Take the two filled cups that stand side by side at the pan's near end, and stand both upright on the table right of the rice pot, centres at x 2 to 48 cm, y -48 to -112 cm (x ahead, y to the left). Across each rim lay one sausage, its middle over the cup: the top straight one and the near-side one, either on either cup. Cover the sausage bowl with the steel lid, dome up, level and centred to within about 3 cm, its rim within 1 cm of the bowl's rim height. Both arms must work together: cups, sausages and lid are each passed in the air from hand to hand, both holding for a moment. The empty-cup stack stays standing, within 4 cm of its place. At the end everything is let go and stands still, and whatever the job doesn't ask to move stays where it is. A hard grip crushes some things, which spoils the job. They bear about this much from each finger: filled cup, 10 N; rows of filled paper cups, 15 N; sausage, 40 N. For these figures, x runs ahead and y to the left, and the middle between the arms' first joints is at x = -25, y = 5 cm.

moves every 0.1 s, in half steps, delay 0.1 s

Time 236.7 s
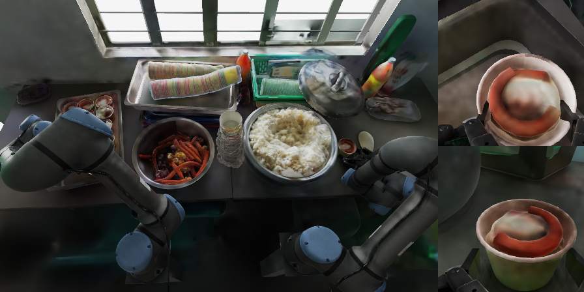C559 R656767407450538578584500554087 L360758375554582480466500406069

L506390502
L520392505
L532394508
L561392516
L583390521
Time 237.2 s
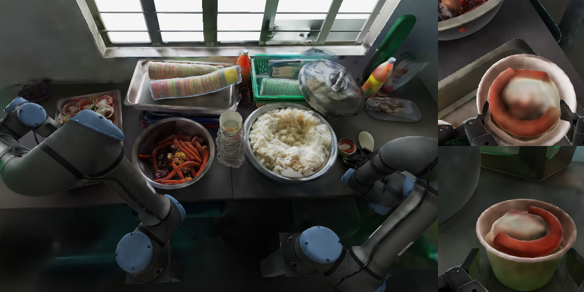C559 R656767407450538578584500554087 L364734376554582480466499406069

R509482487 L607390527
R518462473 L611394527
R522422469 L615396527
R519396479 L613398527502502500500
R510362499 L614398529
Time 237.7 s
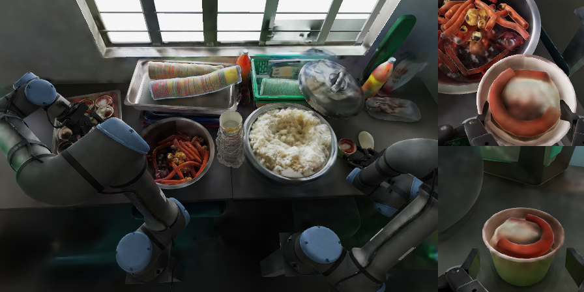C559 R659759403450538578584501554087 L388710382554582480466499406069

R505348512 L616402529
R497338520 L624408530
R495340522 L628414530
R473344520500496500500 L634426530500502500500
R455348521500492500500 L636432532
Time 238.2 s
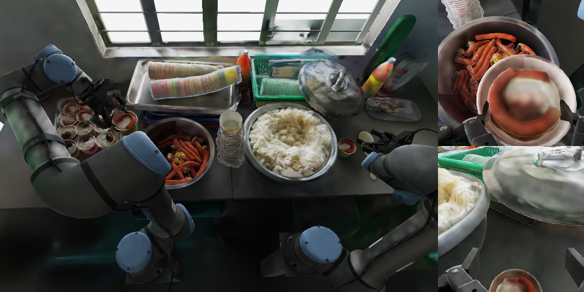C559 R659725406450538578584501554087 L415689388554582480465500406069

R417370517502486500500 L642446533
R393388515502482500500 L644452533
R363422510500478500500 L648468533502502500500
R351438507500476500500 L648474535
R344456502500474500500 L650484535
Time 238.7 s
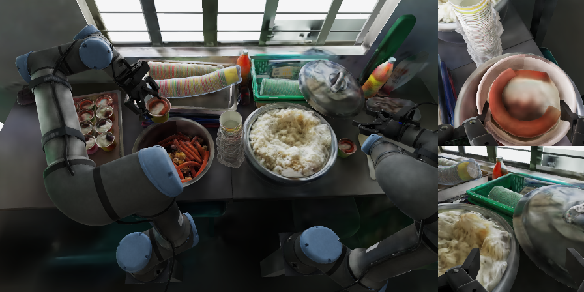C559 R638699410440537571577501564087 L448679396554582479464500407069

R344458502500474500500 L650490537
R344460502500474500500 L652496537500502500500
R344460502500476500500 L652496537
R344458502502474500500 L650494535
R344458502500474498500 L650494535
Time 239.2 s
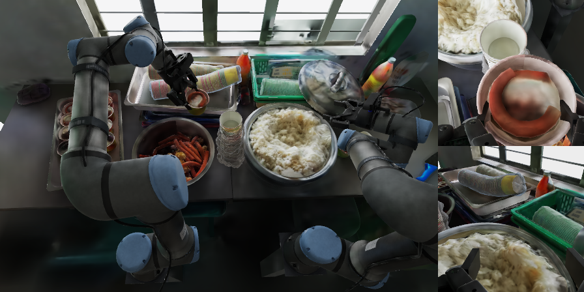C559 R602690411427537558562501578087 L482677404553582478462500407069

R344460502500474498500 L650494535500502500500
R344460502500476500500 L652496537
R354460503502476500500 L652496537
R364462502502478500500 L652496537
R398470502500484500500 L640494533500502498500
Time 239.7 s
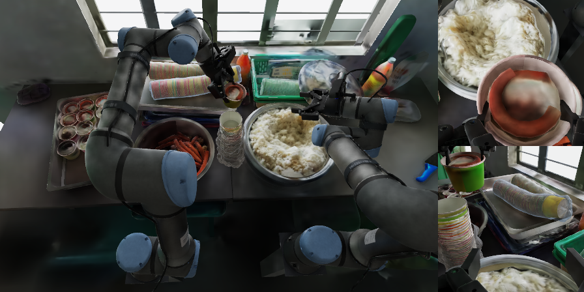C559 R568681411418538542546500589087 L516676412553582478462499408069

R424480501500488500500 L628494530
R464488502 L597496522
R484496499 L573498519
L533498510
L516498505
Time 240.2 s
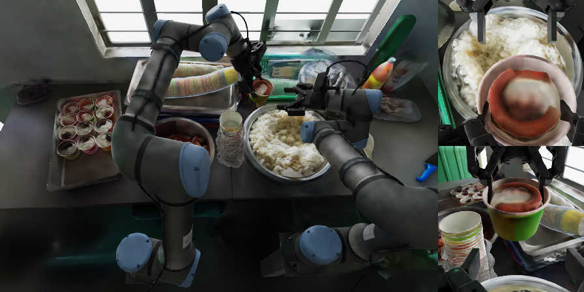C559 R555678412415538537539500592087 L539676418553582477461499408069

hold
hold
R486506505502502504500
R471514512504504508500
R449526521503508512500
R438532524503508514500
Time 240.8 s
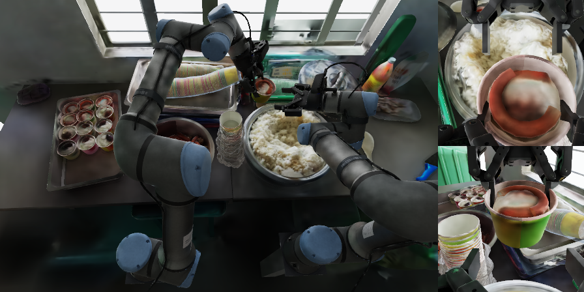C559 R552679413414534539541500591087 L540676418553582477461500408069

R441530522503508512500
R453524521502504508500
R463516518
R465512518
R479502511502500500478
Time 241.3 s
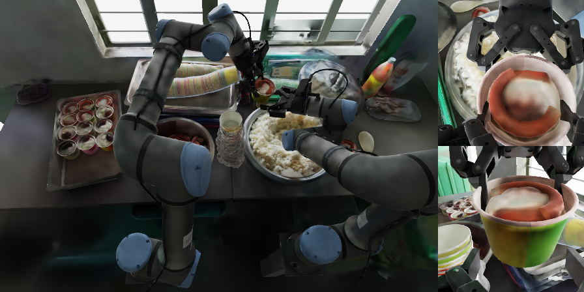C559 R541685417414528543545501589087 L540676418553582477461500408069

R492496504502500500478
R500492500500500500479
R500492500500500500495
R500494500
hold
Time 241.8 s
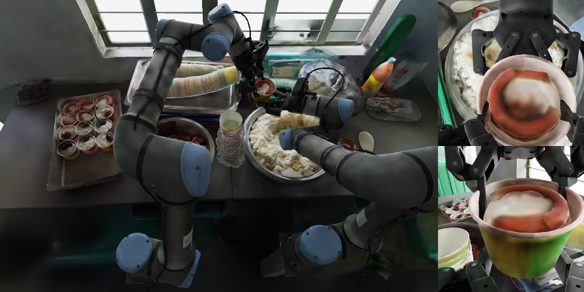C559 R539685418414528543545501589065 L540675418553582477461500408069

hold
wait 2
R502488502
R504478502
R504476502
R502484500
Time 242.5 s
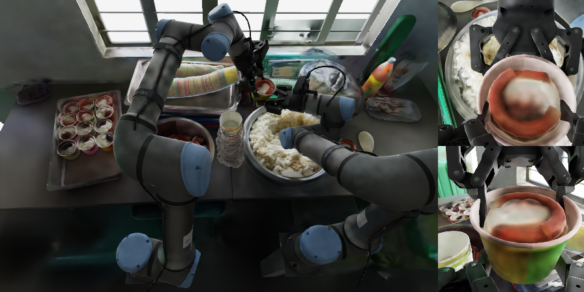C559 R540682418414528543545501589065 L540675418553582477461500408069

R500490500
R500492500
R500494500
R502496500
R502494500
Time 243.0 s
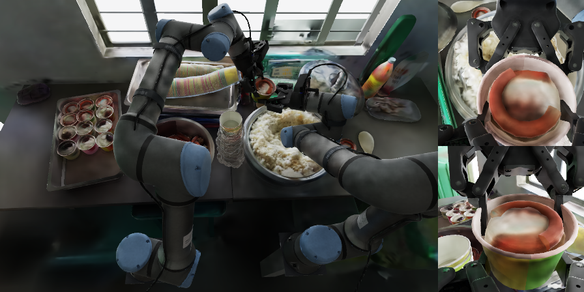C559 R540680418414528543545501589065 L540675418553582477461500408069

R502494500
R500494500
hold
hold
hold
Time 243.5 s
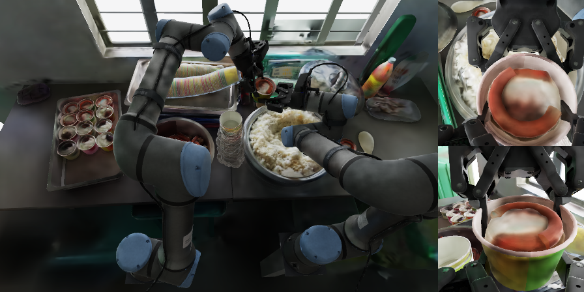C559 R540679418414528543545501589065 L540675418553582477461500408069

hold
L500500500
L500498500
L500496500
L500494500
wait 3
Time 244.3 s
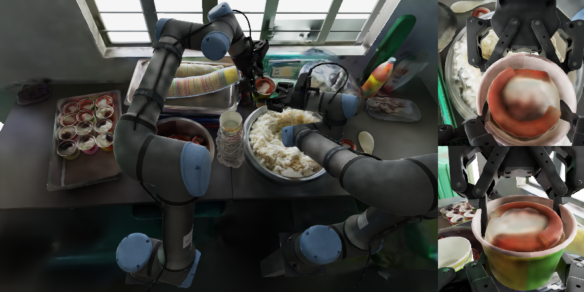C559 R540679418414528543545501589065 L540675418553582477461500408069

hold
hold
L500496500
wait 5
R500498500
hold
hold
hold
hold
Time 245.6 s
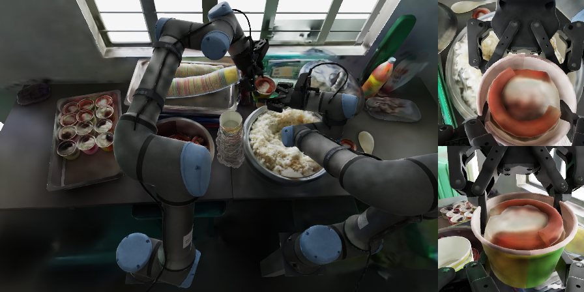C559 R540679418414528543545501589065 L540674418553582477461500408069

hold
hold
hold
hold
R500498500
hold
hold
hold
hold
hold
R502498500
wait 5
R500498500
R500496500
hold
hold
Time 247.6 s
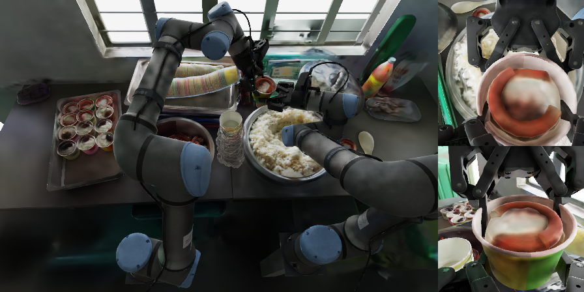C559 R540678418414528543545501590065 L540674418553582477461500408069

hold
hold
L500502500500500500519
L500502500500500500519
L500500500500500500517
L502498500502500500505
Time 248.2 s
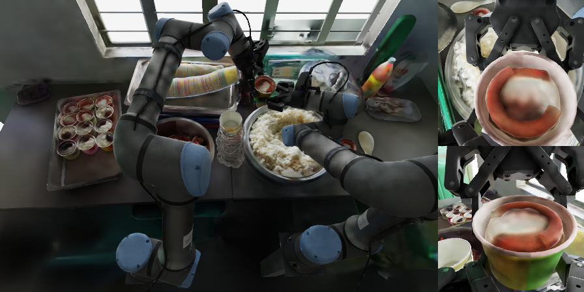C559 R540678418414528543545501589065 L540675418553582477461499408085

hold
hold
hold
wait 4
L488480505
L473462512
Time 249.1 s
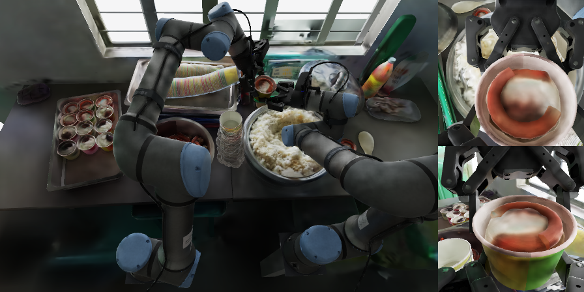C559 R540678418414528543545501589065 L540674418553582478461500408088

L453434519500498500500
L445426523498496502500
R523502491500504500500 L439442510494476506460
R545504485498506500500 L438470496488458507460
R586506469498512498500 L443500480483442509460
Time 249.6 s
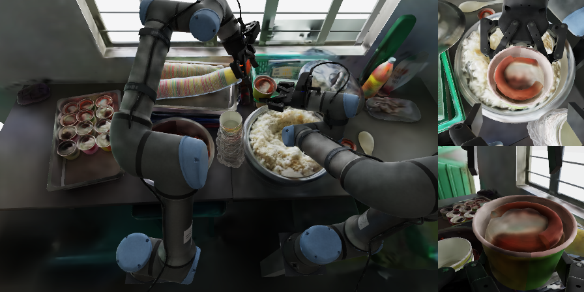C559 R542678418414528544546501589065 L530661421553582480469497405078

R611508461498514498500 L449504479485442509460
R635510452498518496500 L455514475485440511469
R643510451498520498500 L453514475485440511481
R647510449498520496500 L453514475483440511494
R648510447498520498500 L453514477483440509500
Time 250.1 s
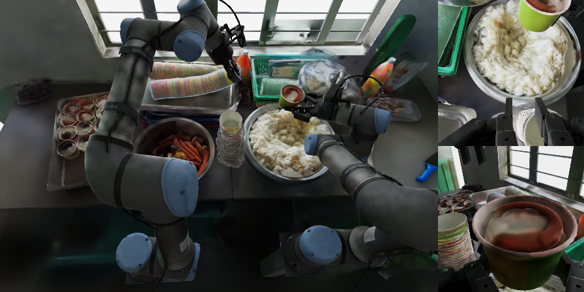C559 R569680408421530553556502583065 L519663415552585494515484402025

R648510447498520496500 L453514477483440509500
R648510447498520498500 L451514475485440511500
R648510447498520496500 L451514475485442511500
R648510447498520496500 L451514475485442511500
R645516449498520496500 L453516475483440509500
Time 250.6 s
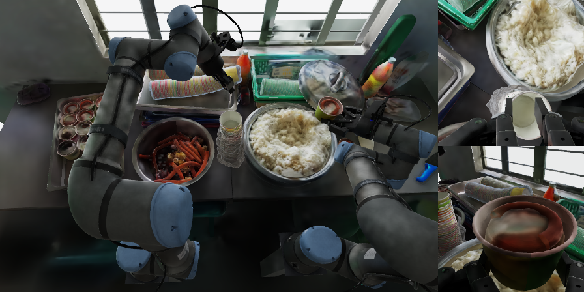C559 R602682396431533564569502573065 L508666410545589507559476423025

R645526449498520496500 L453514475483440511500
R637550452498518498500 L453514475483440511500
R631568454498518498500 L451514475485440511500
R613596461498514498500 L451516475485440509500
R600610464500514498500 L451516475485440509500
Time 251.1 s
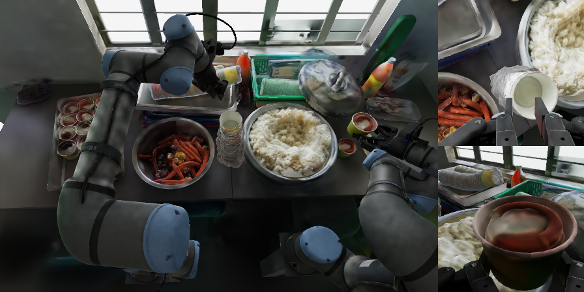C559 R633692385442536573579501562065 L498670404532594513589475462025

R576632473500510498500 L451514475485442511500
R563640478500508498500 L454514473485440511500
R549648481498506498500 L454514473483440511500
R549650483498506500500 L454516471483440509500
R537642486 L452516473483442509500
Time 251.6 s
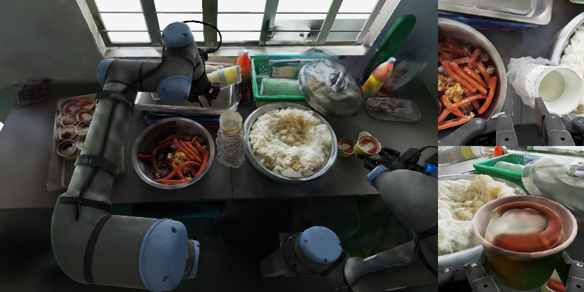C559 R649722379448537577583500556065 L487673398518597513598481510025

R529632490500504500500 L452516471483442511500
R514622493 L454518473483440511500
R508622495 L454522471483440511500
R502610498 L456548471485442509500
R500598498 L458574469485444509500
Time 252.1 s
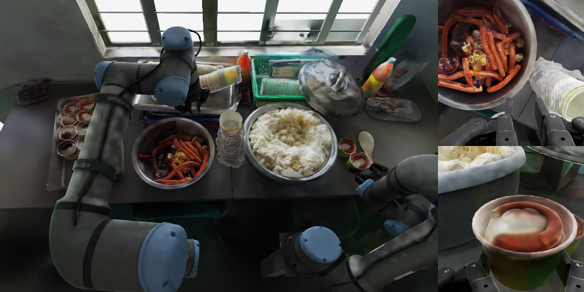C559 R654751377450537578584500554065 L477678391505600506583492555025

R500570500 L474614474490458507500
R500550500 L487636479494472506500
R502534500 L503656484498490502500
R502532500 L509656487
R500522500 L511646491
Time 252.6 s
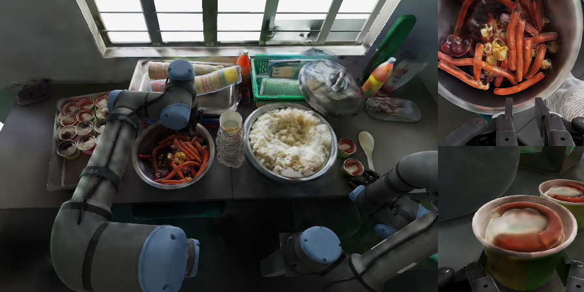C559 R654765377450537578584500554065 L473705386500600500567500574025

R500510500 L511636491
R500502500500500500522 L508602495
R500502500500500500522 L506576494
R500502500500500500521 L504536498
R500502500500500500508 L502516498
